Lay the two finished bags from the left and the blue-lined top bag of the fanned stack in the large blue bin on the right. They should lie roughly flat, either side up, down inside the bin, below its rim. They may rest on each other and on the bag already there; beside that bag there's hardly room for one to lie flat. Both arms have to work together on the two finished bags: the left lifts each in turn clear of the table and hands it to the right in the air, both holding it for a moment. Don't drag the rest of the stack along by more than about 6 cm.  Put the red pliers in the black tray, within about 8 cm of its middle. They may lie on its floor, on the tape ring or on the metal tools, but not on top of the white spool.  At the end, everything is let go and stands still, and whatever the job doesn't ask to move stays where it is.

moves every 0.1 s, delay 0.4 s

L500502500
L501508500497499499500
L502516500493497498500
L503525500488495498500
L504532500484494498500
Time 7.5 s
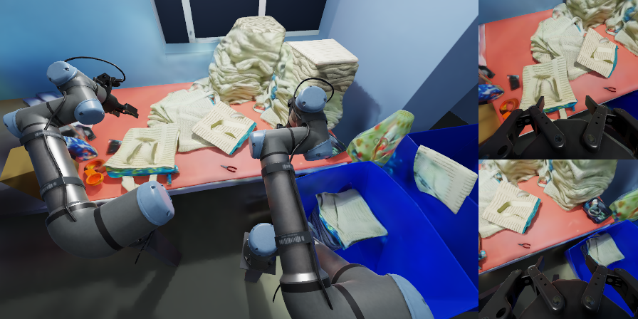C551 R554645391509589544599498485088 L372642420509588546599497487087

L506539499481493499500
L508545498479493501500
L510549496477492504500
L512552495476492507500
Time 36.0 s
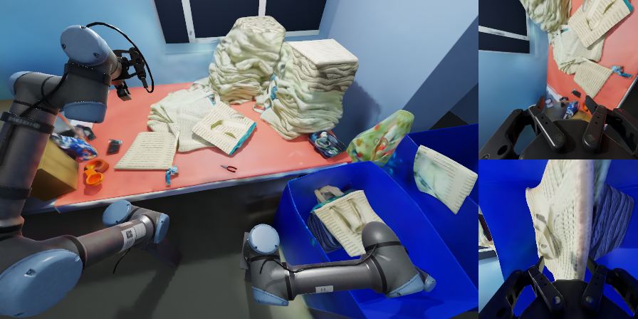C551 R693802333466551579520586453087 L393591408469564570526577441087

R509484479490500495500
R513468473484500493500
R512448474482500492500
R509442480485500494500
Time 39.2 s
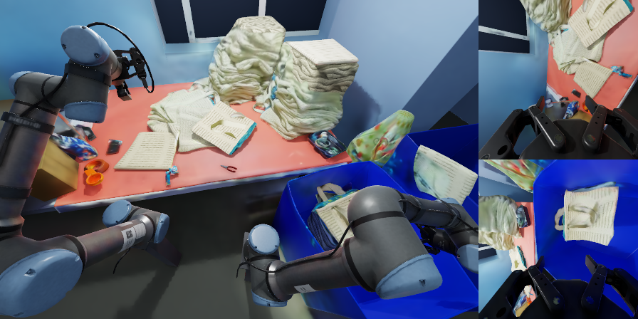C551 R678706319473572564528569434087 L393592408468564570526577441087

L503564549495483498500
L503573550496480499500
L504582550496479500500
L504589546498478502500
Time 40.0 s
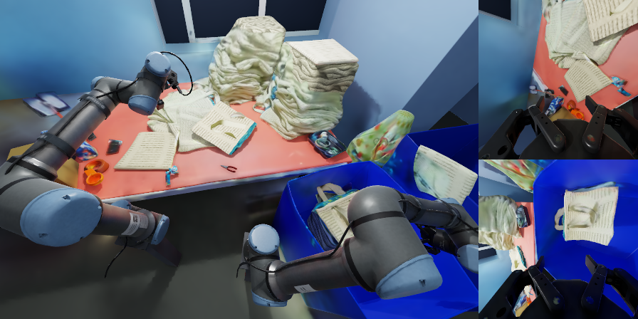C551 R678706319473572564528569434087 L395631439449572547550570449087

L497597512503482509500
L496594505504485510500
L495588499506487510500
L494581494506489510500
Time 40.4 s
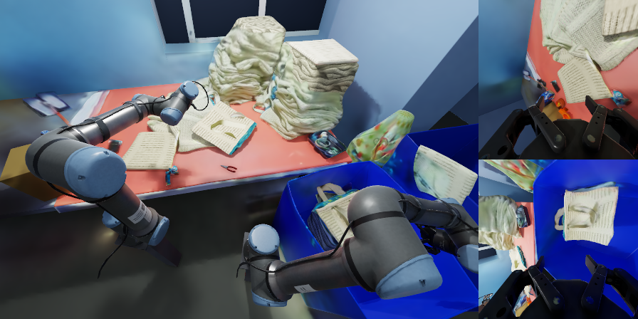C551 R678706319473572564528569434087 L396668451433567531557574464087

L494572491506491510500
L494563489506493509500
L494553489506495508500
L494542489505496506500
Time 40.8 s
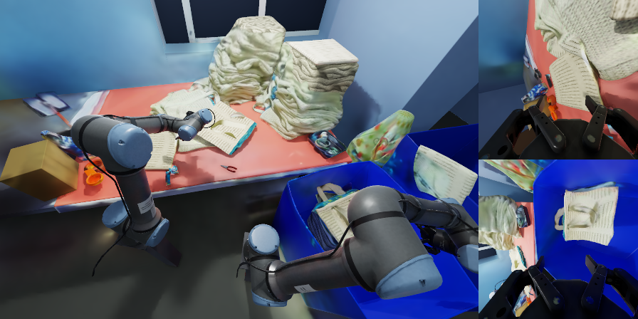C551 R678706319473572564528569434087 L394701452420557521553582479087

L495531491503498505500
L497518494502499503500
L499508498
L500502499
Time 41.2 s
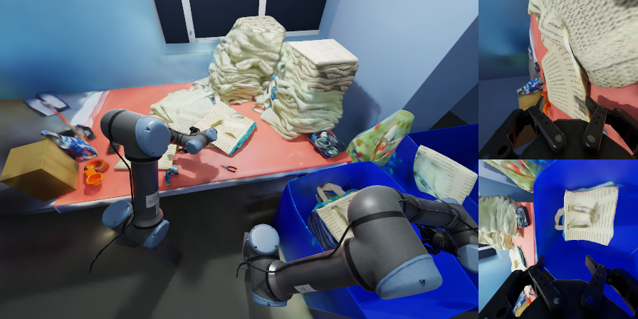C551 R678706319473572564528569434087 L392724449413546517545589489087

hold
hold
hold
L500501500
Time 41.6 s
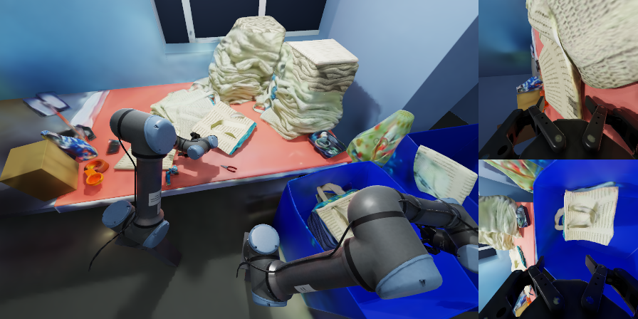C551 R678706319473572564528569434087 L391730447411542517542591492087

L500502500
L500503500
L500503500
L500503500
L500503500
L500503500
L500503500
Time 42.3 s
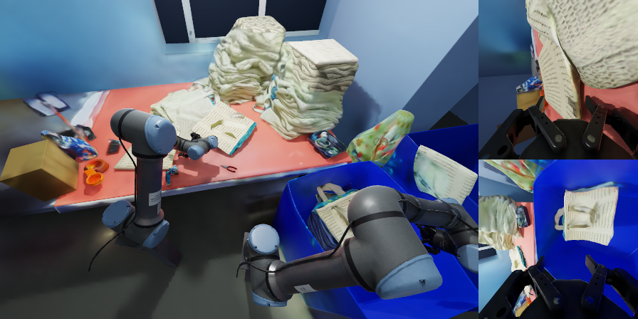C551 R678706319473572564528569434087 L391731447411542517542591492087

L499502500
L499502500
L499503500
L500503500
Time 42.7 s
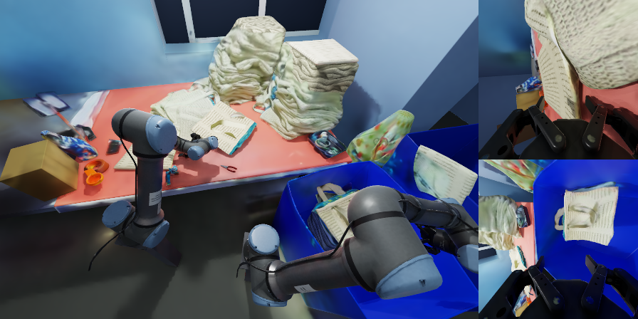C551 R678706319473572564528569434087 L391732447411542517542591492087

L500503500
L500503500
L500503500
L500503500
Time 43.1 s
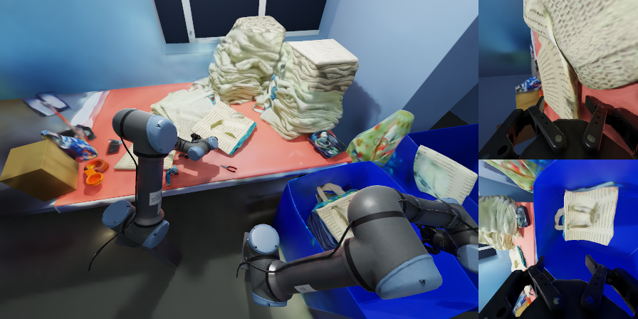C551 R678706319473572564528569434087 L391732447411542517542591492087

L500503500
L500503500
L500503500
L500503500
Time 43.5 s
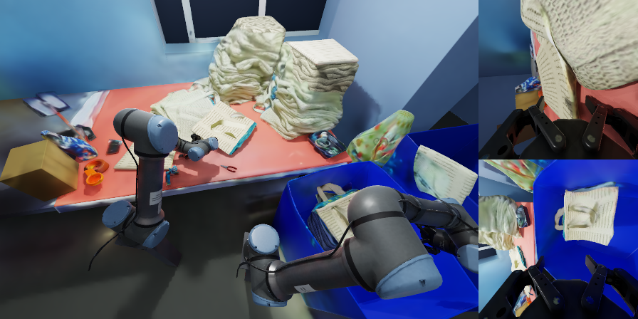C551 R678706319473572564528569434087 L391733447411542517542591492087

L500503500
L500503500
L500500500
hold
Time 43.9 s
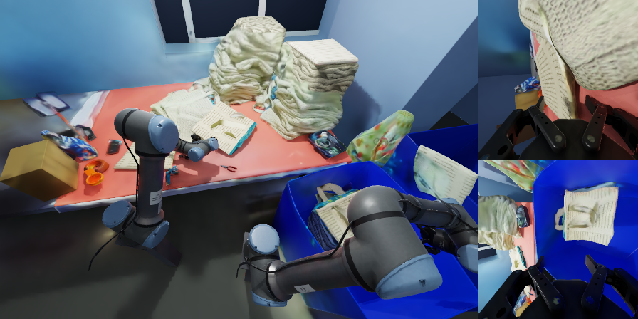C551 R678706318473572564528569434087 L391734447411542517542591492087

L500499500
L500498500
L500497500
L500497501
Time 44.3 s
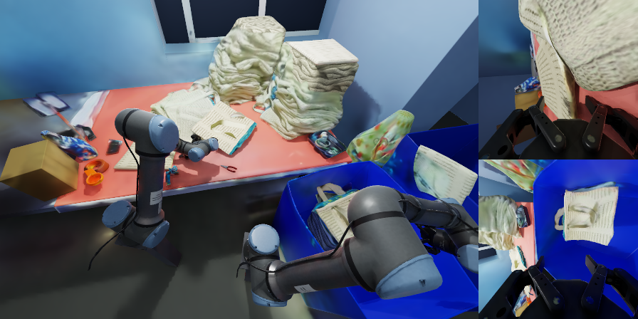C551 R678706319473572564528569434087 L391735447411542517541591492087

L500498501
hold
hold
hold
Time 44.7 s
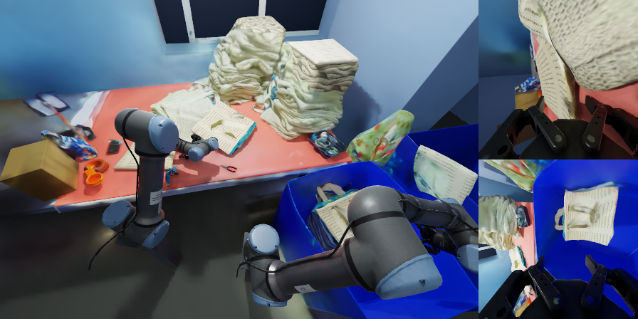C551 R678706319473572564528569434087 L391734447411542517541591492087

L500497501
L500495500
L494496503
L489498505
L485500507
L485501507
L490502505
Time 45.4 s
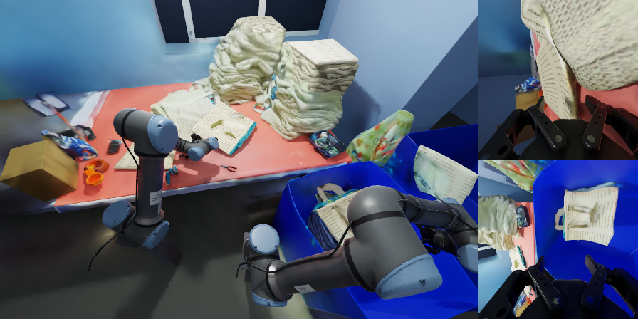C551 R678706319473572564528569434087 L391733447411542517542591492087

L489502503
L488502502
L483502502
L483502502
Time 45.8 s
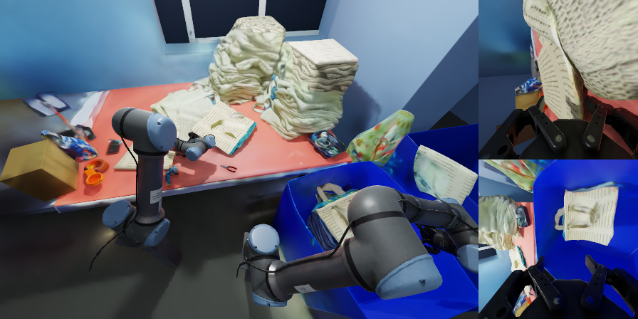C551 R678706319473572564528569434087 L386732450411542517542591493087

L489502501
L495491500501500506500
L500482500502500512500
L500474500504501517500
